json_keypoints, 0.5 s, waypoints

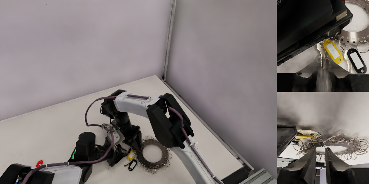R 341 -181 29, -24 -12 -96, 54 -84 -3, 18. L 349 -126 21, 8 -94 -33, -99 -10 3, 6. Camera -33 0 714, 67 -33 -66, -44 -90 0
{"right": {"points": [370.2, -166.1, 144.3, 331.2, -164.5, 29.2, 351.8, -196.6, 28.1]}, "left": {"points": [338.4, -13.6, 61.2, 335.5, -127.6, 21.4, 361.6, -125.0, 20.7]}}

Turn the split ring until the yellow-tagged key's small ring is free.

{"right": {"points": [375.3, -155.6, 154.9, 345.2, -152.1, 37.2, 366.7, -184.7, 37.2]}, "left": {"points": [338.5, -13.7, 61.3, 338.8, -127.4, 21.6, 358.6, -125.4, 21.1]}}
